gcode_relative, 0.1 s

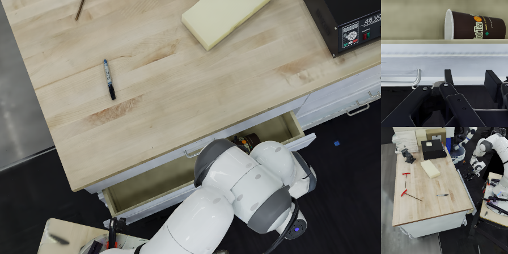R 415 -222 -176, 50 36 -79, 58 -81 -1, 44. Camera 92 -89 1525, 25 6 -97, 23 -97 0

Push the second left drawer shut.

G91 G1 X4.2 Y2.6 Z-5.8 A0.0 B0.0 C0.0 S43.8
